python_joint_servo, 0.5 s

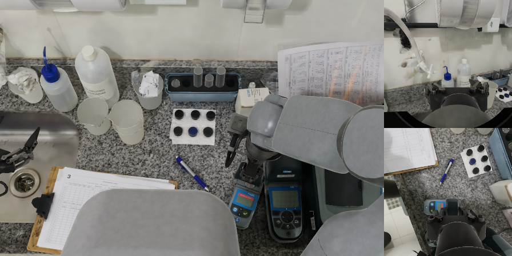R joints 88 72 -143 122 99 -22 -23, 353 -201 108, 1 5 -100, 94 -33 0, 39. L joints 99 -57 -72 -136 -43 34 21, 412 313 239, 92 -30 -24, -30 -95 2, 89. Camera -6 -72 1183, 40 1 -92, 2 -100 0
right.servo_j([1.530, 1.250, -2.499, 2.127, 1.736, -0.391, -0.399])
right.gripper.move(0.039)
left.servo_j([1.729, -0.997, -1.263, -2.367, -0.759, 0.586, 0.368])
left.gripper.move(0.089)

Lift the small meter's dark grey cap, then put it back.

right.servo_j([1.414, 1.009, -2.345, 1.860, 1.525, -0.419, -0.596])
right.gripper.move(0.029)
